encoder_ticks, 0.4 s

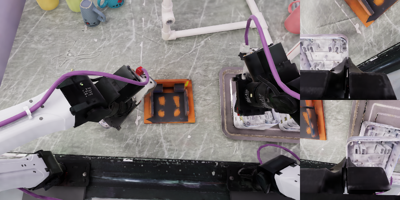R joints 27 62 52 -59 6 19, 184 -216 138, 36 7 -93, 12 -99 -3, 2. L joints -52 78 54 -50 -6 -9, 161 114 100, 26 -17 -95, -67 -74 -5, 2. Camera -2 7 706, 34 3 -94, 3 -100 -2
2356,2756,2634,1381,2113,2269,2,1457,2934,2659,1483,1982,1948,2

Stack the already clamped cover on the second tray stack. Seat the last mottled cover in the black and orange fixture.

2283,2720,2584,1388,2151,2300,0,1327,3169,2905,1475,2080,2221,0
